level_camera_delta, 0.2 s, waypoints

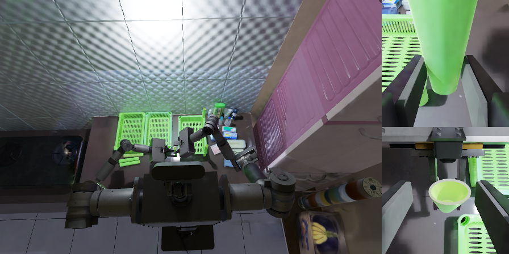R -93 1168 463, -59 81 -2, -4 -1 100, 42. L -106 1264 467, 86 50 4, 4 1 -100, 22. Camera 1419, 0 89 46, 100 0 0

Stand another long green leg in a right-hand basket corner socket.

R496509500500500500501 L500500500500500500478
